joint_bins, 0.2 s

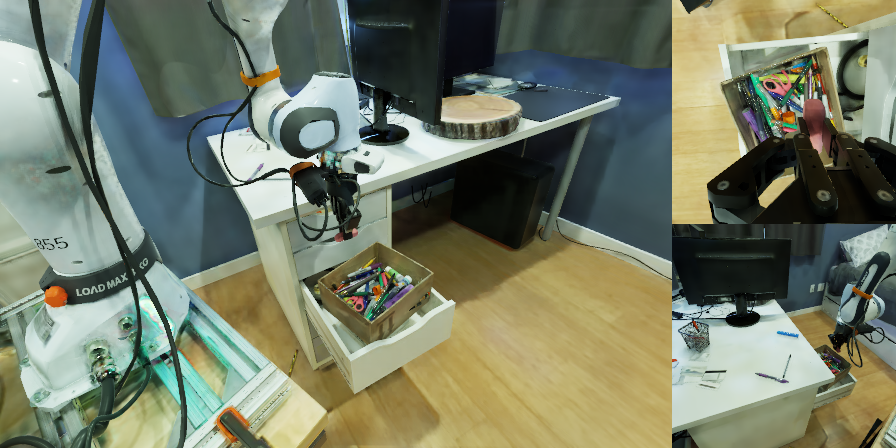R joints -3 26 -3 -147 8 173 13, 422 -57 -23, -1 0 -100, 44 90 -1, 20. Camera -33 -487 432, 58 59 -57, 66 -74 -9

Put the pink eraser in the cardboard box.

116 144 131 133 121 140 114 1
